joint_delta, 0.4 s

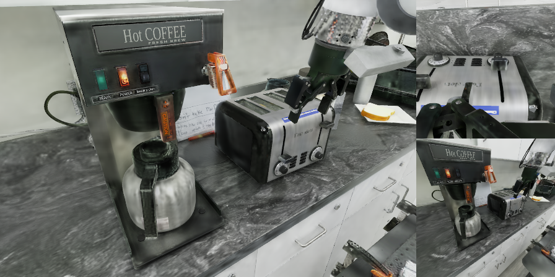R joints 7 -34 23 -152 10 130 23, 359 193 223, 19 0 -98, 4 100 1, 88. Camera 45 635 456, 75 -44 -49, -52 -86 -2

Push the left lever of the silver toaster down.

R495501504502496501500500
